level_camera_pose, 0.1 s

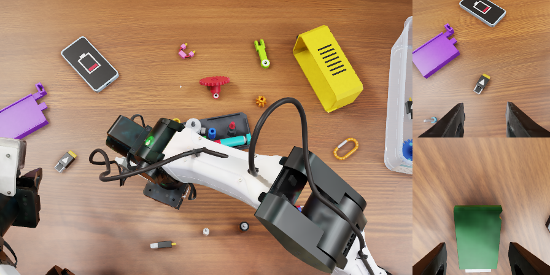R -48 881 191, 1 100 0, 40 0 92, 48. L -276 722 175, 8 71 70, 99 0 -11, 31. Camera 906, 1 95 31, 100 -1 0
R488720298501600500540500592048 L431681294508571570599500489031

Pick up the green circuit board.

R488720298500600501540499592005
